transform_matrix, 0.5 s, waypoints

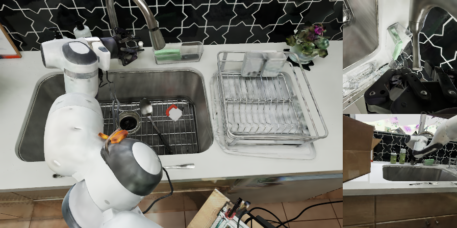R 687 -445 146, -18 -91 -38, 71 -39 59, 42. Camera 154 -13 741, 33 -40 -86, -76 -65 1
matrix: 0.685 0.705 -0.182 0.687 0.156 -0.387 -0.909 -0.445 -0.712 0.594 -0.375 0.146; gripper: 0.042

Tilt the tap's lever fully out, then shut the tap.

matrix: 0.687 0.708 -0.166 0.691 0.162 -0.371 -0.914 -0.449 -0.708 0.601 -0.370 0.141; gripper: 0.000
